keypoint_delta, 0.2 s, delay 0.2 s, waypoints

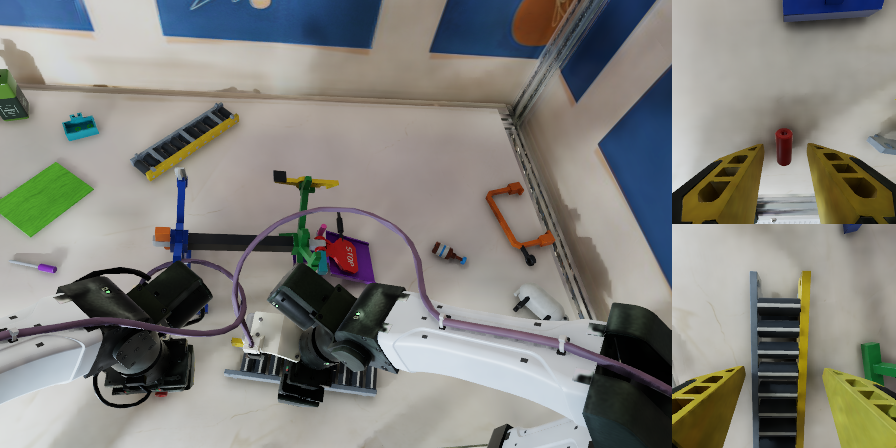R 17 670 182, -34 94 6, 11 -2 99, 77. L -169 677 152, 1 100 1, 100 -1 9, 41. Camera 699, 10 84 54, 99 -12 0

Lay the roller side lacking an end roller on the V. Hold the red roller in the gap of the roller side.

R493511499496497490495502499 L499509499504500498495500497
